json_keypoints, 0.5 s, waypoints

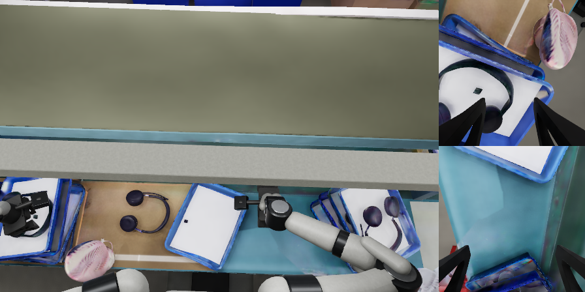R 313 -188 237, 4 -1 -100, 100 -1 4, 89. L 254 546 290, 2 -16 -99, -89 -45 5, 49. Camera 61 -23 1298, 42 -1 -91, 2 -100 1
{"right": {"points": [308.8, -186.9, 357.4, 258.6, -187.5, 235.5, 367.8, -189.0, 239.5]}, "left": {"points": [251.6, 565.4, 408.1, 223.5, 530.5, 291.6, 285.0, 561.3, 287.9]}}

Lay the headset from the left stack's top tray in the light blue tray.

{"left": {"points": [245.1, 608.3, 402.1, 217.7, 567.0, 287.4, 278.4, 601.0, 281.8]}}
